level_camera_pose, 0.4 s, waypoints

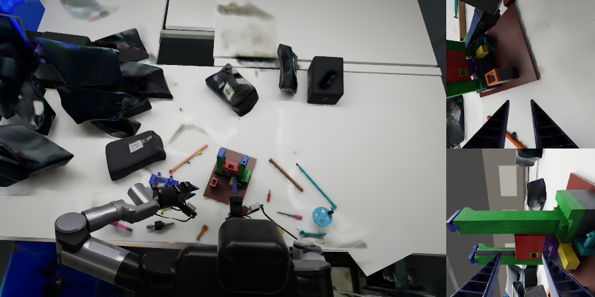R 71 1178 327, 6 -1 100, 1 100 1, 58. L -99 1209 284, 63 73 26, -50 63 -59, 32. Camera 1298, 2 93 38, 100 -2 0
R518795332506499600501600501058 L475802321563573526450563441032

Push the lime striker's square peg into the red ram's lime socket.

R518795332506499600501600501057 L462808317537592511414539466031
